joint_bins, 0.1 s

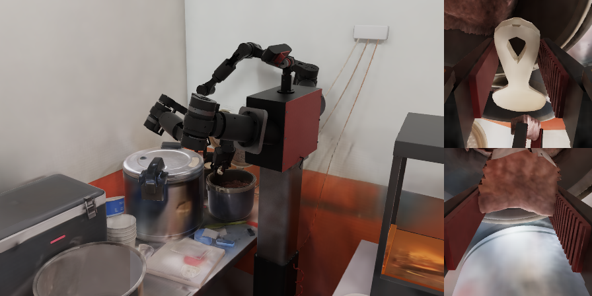R joints 15 66 107 59 -1 46 93, 542 -218 250, -4 10 -99, -100 -4 3, 48. L joints -10 91 20 -101 -42 62 60, 342 -116 232, 47 -38 -80, 54 83 -8, 33. Camera -763 1386 1045, 55 -76 -34, -81 -59 0

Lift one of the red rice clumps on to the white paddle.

131 130 127 129 127 130 130 139 128 128 128 128 128 128 128 0
